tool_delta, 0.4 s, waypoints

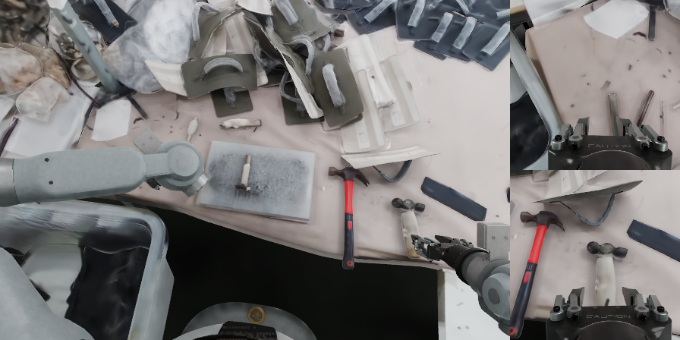R 399 772 181, 2 87 50, 100 0 -3, 56. L -257 814 361, -38 87 32, 64 0 77, 41. Camera 870, 0 91 42, 100 0 0

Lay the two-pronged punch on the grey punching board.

R500500500500500500501 L475521492496500506501
